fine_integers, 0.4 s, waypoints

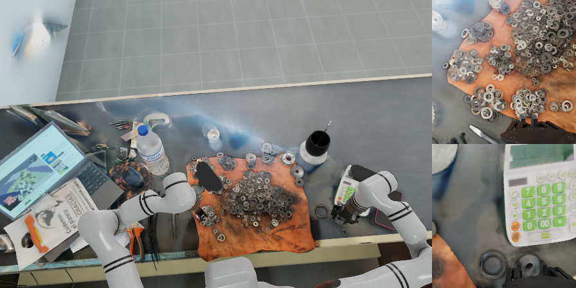R 256 -408 17, 0 0 -100, -57 -82 0, 35. L 325 79 89, 13 -9 -99, -86 -50 -7, 15. Camera 9 32 1128, 47 -3 -88, -12 -99 -2
25570,-40754,1733,29964,-9390,-32,3503,32494,7912,8863,27040,-15609,2510,1477

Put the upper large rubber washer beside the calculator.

25433,-40775,1300,29960,-9354,-34,5003,32517,7915,8865,27038,-15621,2501,1576
